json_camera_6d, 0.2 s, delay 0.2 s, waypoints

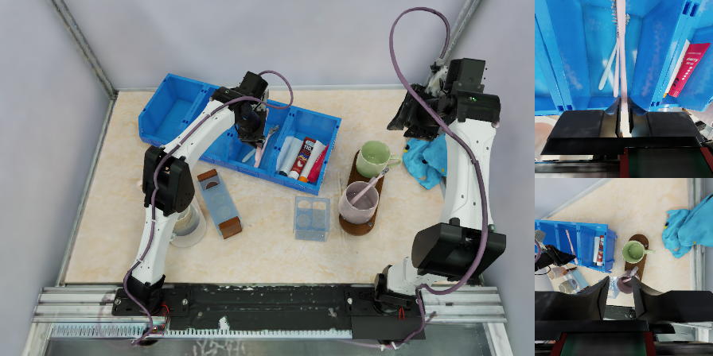R 321 -122 833, -14 -16 98, 92 33 19, 45. L -26 -104 1045, 27 16 95, 95 9 -29, 12. Camera 964, -3 -49 -87
{"right": {"position": [0.321, -0.122, 0.833], "rotation": [0.353, -0.930, -0.105, 0.925, 0.330, 0.189], "gripper": 0.045}, "left": {"position": [-0.026, -0.104, 1.045], "rotation": [0.131, -0.982, 0.133, 0.953, 0.088, -0.289], "gripper": 0.012}}

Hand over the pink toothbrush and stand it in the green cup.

{"right": {"position": [0.271, -0.132, 0.847], "rotation": [0.378, -0.926, -0.002, 0.873, 0.356, 0.334], "gripper": 0.045}, "left": {"position": [-0.022, -0.104, 0.968], "rotation": [0.216, -0.976, 0.007, 0.893, 0.195, -0.407], "gripper": 0.000}}
